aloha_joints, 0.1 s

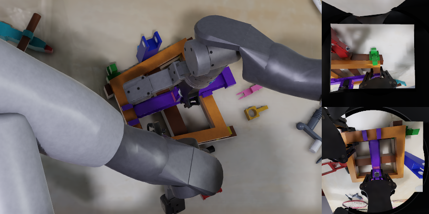R joints 97 6 -116 -80 33 45 58, 406 8 66, 2 -4 -100, 94 35 0, 27. L joints -105 16 131 -125 1 44 -58, 305 97 45, 31 16 -94, -41 91 2, 26. Camera 178 198 848, 24 -18 -96, 1 -98 18
[-1.838, 0.283, 2.282, -2.175, 0.014, 0.759, -1.016, 0.36, 1.687, 0.112, -2.027, -1.393, 0.572, 0.790, 1.016, 0.37]

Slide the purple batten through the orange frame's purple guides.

[-1.835, 0.282, 2.279, -2.173, 0.023, 0.752, -1.001, 0.20, 1.675, 0.096, -1.998, -1.395, 0.586, 0.773, 1.014, 0.19]
